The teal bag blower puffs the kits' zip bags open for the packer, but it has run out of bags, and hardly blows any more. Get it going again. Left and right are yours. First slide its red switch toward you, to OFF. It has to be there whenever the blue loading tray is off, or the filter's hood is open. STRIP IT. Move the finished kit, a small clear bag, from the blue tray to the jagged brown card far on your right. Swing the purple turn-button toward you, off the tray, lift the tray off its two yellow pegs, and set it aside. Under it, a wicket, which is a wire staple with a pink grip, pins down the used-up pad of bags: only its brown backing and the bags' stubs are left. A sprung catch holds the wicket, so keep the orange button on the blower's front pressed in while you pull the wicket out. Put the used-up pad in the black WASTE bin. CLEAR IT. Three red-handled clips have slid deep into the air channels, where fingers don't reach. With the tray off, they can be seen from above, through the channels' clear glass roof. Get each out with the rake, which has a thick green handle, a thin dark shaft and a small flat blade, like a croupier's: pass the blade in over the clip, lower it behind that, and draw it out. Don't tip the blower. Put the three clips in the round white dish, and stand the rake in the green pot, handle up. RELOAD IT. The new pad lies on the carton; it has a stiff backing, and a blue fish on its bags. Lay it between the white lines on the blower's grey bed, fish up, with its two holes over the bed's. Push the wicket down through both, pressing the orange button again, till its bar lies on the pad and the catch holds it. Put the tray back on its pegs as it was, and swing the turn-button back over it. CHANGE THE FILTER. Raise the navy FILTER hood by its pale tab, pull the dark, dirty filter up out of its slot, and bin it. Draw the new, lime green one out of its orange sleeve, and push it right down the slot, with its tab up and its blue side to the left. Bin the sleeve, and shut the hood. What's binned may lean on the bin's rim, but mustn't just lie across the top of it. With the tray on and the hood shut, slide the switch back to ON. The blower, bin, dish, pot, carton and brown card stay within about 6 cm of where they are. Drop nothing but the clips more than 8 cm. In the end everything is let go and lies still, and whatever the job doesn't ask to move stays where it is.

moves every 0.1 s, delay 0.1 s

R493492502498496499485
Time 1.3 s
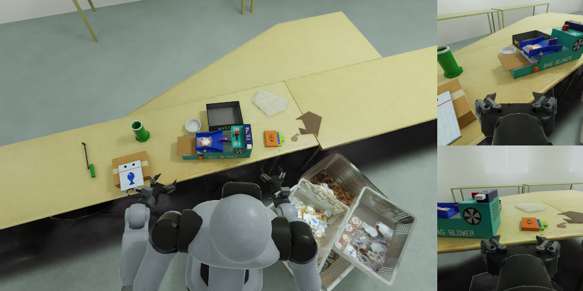C562 R570791371493528596600502506090e590763213 L435787353522559577596499473090e425740206

R485485503496492498485
R473466508494485497489
R464457509491480496500 Le489489500
R459445515492476494500 Le486487500
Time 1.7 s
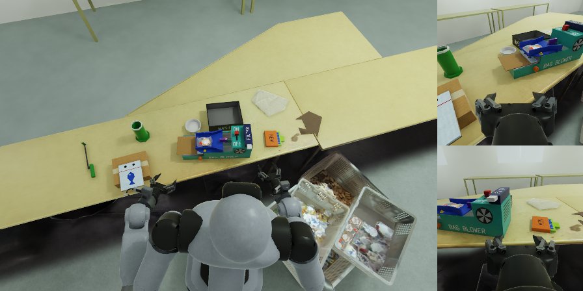C562 R560782373476541588596500526075e605761227 L435787353521559578597500474090e424740206

R456444517491473493500e637438617 L501502498
R458454525490470489500e633391645 L502497508498505501478
R459465531486466485500e595362656 L503493518496509502478
R472475545485464480500e555348656 L504485535495516506484e422489561
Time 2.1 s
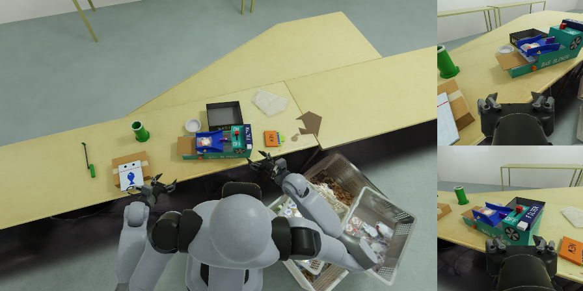C562 R539765379449550570581500559075e636746264 L437787355526563573594499467071e411736215

R481480557483461477500e521335657 L508482545492523508500e404472589
R493485573482458472500e491320661 L512482552491528512500
R504487590482455466500e460320664 L516483556491530513500
R514497593485459465500e442332649 L524487554490530514500e451407638
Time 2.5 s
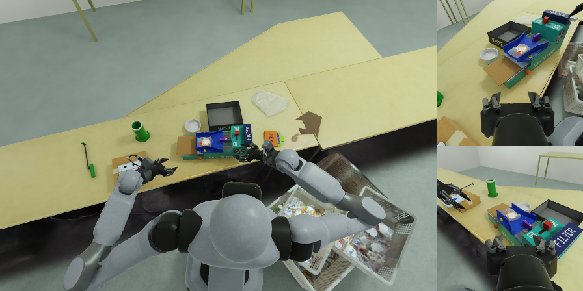C562 R521764384433558546558502581075e640728297 L441780371541574554578503438068e384725246

R525505595489466464500e429347629 L526491552491529516500e483383640
R535512581494478468500e436377591 L531496547491530518500
R536516563500491476500e452420552 L533499545492529519500
R523509524503501490500 L536503541493527518500
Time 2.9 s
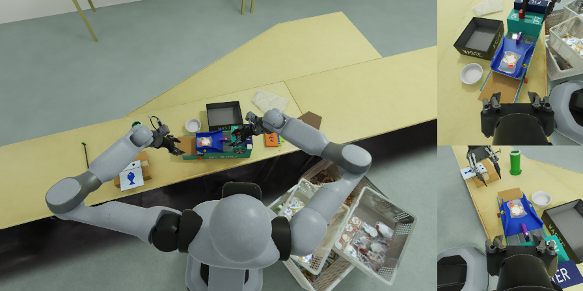C562 R518768409443581516525498597075e624695331 L454775393538590520537505407068e381683304

R506511481 L538504537494525515500
R500502473 L532504529496518511500
R499501472e508486489 L525504522498512508500
R499501482e503486494 L515504511499506503500
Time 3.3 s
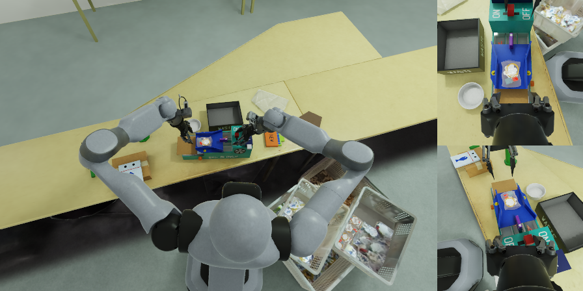C562 R520771401444581517527498596075e623689331 L464775404525597504509501400068e401667331

R499501491 L510503505
R499501497 L506504501
R499501497 L507505500
R499501497 L507505500
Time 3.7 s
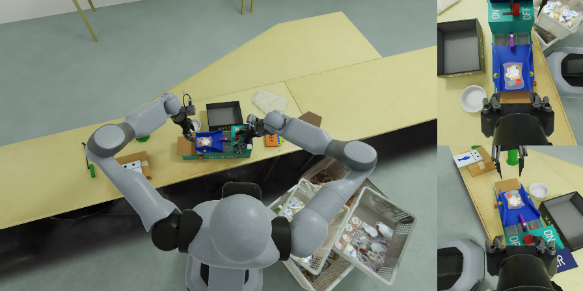C562 R520771400444581517526498597075e624687330 L465775405524597503508502400068e405666335

R499501497 L505503500
R499501497 L503501500
R499501497 L502501500
R499500497
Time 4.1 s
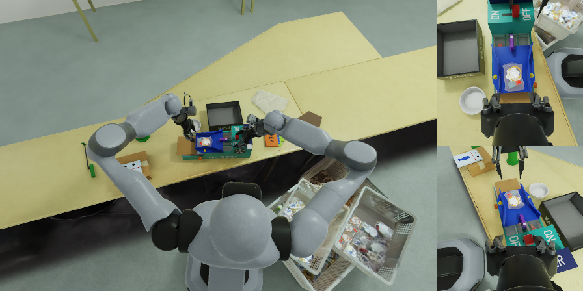C562 R520771400444581517526498597075e624687330 L467776405525597503508502400068e405667336

R499500497
R499501497
R499501497
R499500497 L505508500
R499500497 L510515499
R499501497 L514524497500499500500
R499501497e494483502 L517529497
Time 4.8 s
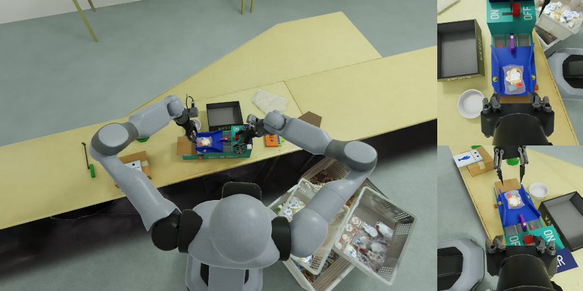C562 R520771400444581517526498597075e624686330 L469780406525597504508502400068e407668337

R499500497e492479502 L513527496
R500501497 L508520497499499500500
R499501498 L503510500
R499501498 L500503500
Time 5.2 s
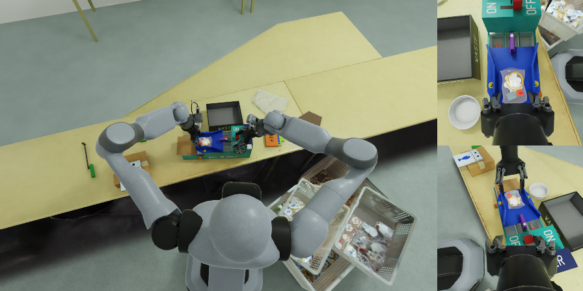C562 R520771400444581517526498597075e622682331 L474789405525597504509502400068e409672341

R499501498 L499501499500500501460
R499501498 L499501499500500501460
R499501498 L499502497499500501460
R499501498 L499502497499500500460
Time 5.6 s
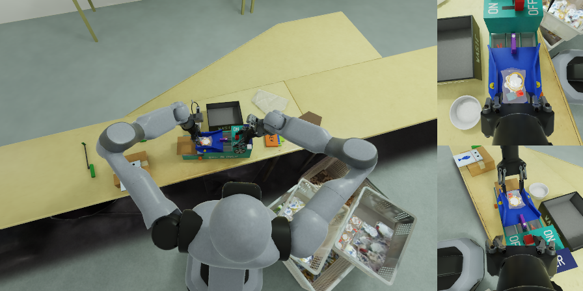C562 R520771400444581517526498597075e622682331 L474789406525597505510502400056e409673341

R499501498 L499502497499500500460
R498497505 L499502497
R497494513 L499502497
R490485516500500502500e484484509 L499502498
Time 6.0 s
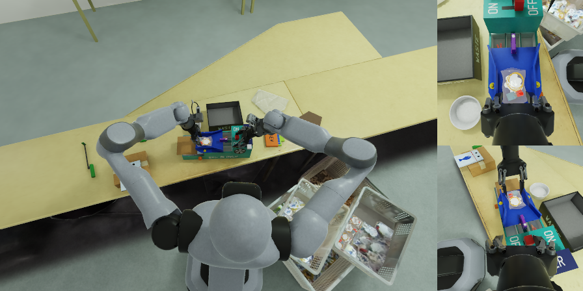C562 R519771400444582514525500597075e620681332 L474789406525597505510502400056e409673341

R486477518502500503500e484481508 L499502498
R469488516503497506500 L499493498
R453502514503495511500 L500483498500501500490
R448517510502494511500 L509475502501506500490e508484499
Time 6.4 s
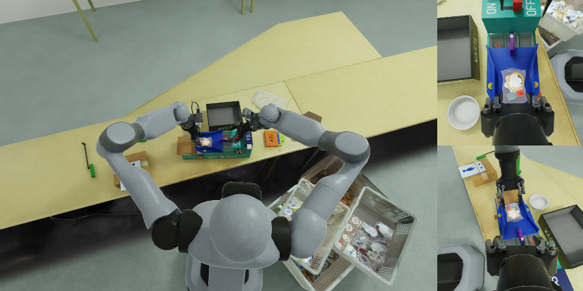C562 R509766404438577513521500598075e615680336 L474788404525597503509501400056e410672341

R452523512503496509500 L517473506502511500490e516483503
R466525512502498505500 L519480507502512500490
R481525510e486524512 L516486507502510500490
R494513510e495514505 L510492505501505500490
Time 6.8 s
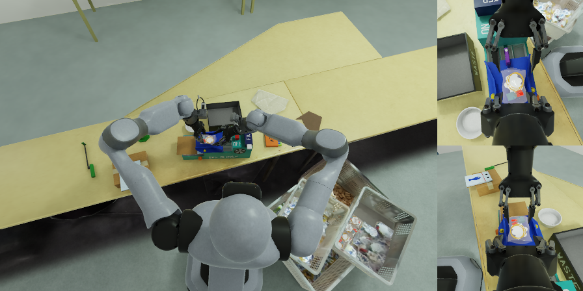C562 R491776405429570510514501599075e606690345 L480780405525597500495502400056e414667342

R499502507 L504495504
R501496507502502500460 L500498503
R501497507502502500460 L501498503
R500497505501501501460 L501498503
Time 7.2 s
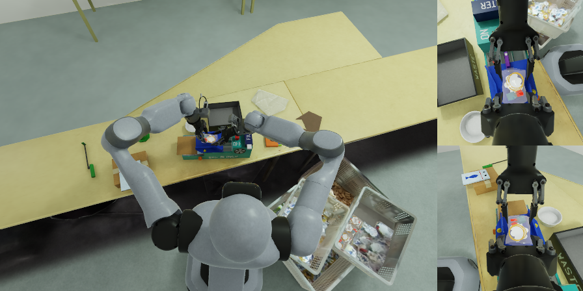C562 R490779406430570511515500599061e605693346 L482779405525597499492501400056e416667343

R499497503501500501460 L501498504
R499497502500500501460 L500498503
R499497502500500500460 L500498502
R499498501 L500499502
